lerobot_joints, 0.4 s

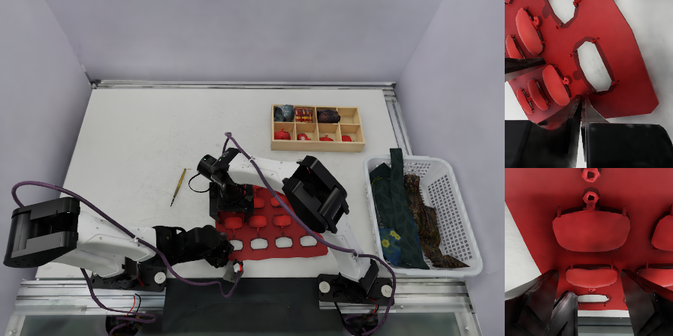R joints 57 126 94 -58 0 51, 184 40 15, -1 0 -100, 11 -99 0, 65. L joints -76 72 15 9 -11 53, 124 59 17, 35 -60 -72, -69 36 -63, 0. Camera -184 -25 944, 51 1 -86, 5 -100 1
{"right_j1.pos": 57.4, "right_j2.pos": 125.8, "right_j3.pos": 93.5, "right_j4.pos": -58.3, "right_j5.pos": -0.1, "right_j6.pos": 51.1, "right_grip.pos": 80, "left_j1.pos": -76.2, "left_j2.pos": 71.9, "left_j3.pos": 15.5, "left_j4.pos": 9.3, "left_j5.pos": -11.2, "left_j6.pos": 53.5, "left_grip.pos": 0}

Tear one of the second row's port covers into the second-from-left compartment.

{"right_j1.pos": 57.6, "right_j2.pos": 129.1, "right_j3.pos": 93.6, "right_j4.pos": -58.6, "right_j5.pos": 0.1, "right_j6.pos": 50.8, "right_grip.pos": 62, "left_j1.pos": -76.2, "left_j2.pos": 73.3, "left_j3.pos": 14.3, "left_j4.pos": 6.7, "left_j5.pos": -10.6, "left_j6.pos": 53.6, "left_grip.pos": 0}
